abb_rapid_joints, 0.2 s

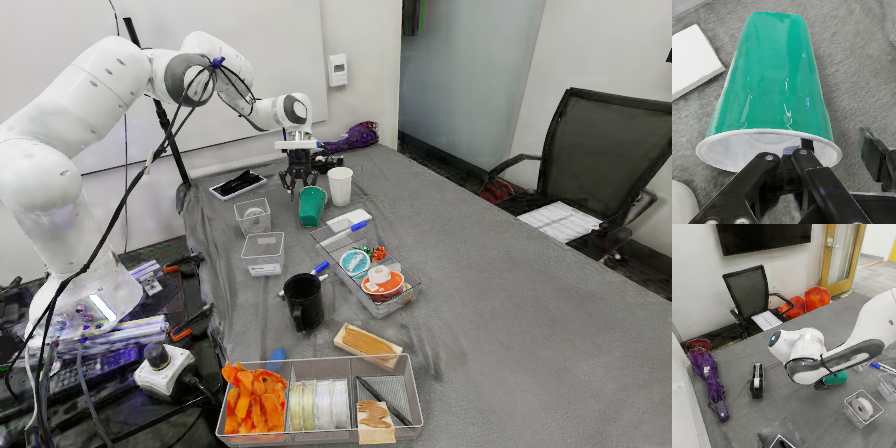R joints 27 60 4 -69 -20 94 -22, 555 235 52, -32 -51 -80, -85 53 0, 36. Camera 260 -731 621, 33 75 -57, 89 -44 -7
MoveAbsJ [27.0,59.5,4.4,-68.7,-20.5,94.2,-21.9], vmax, fine, tool0;
g_MoveTo 36.0;

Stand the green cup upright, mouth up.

g_MoveTo 0.0;
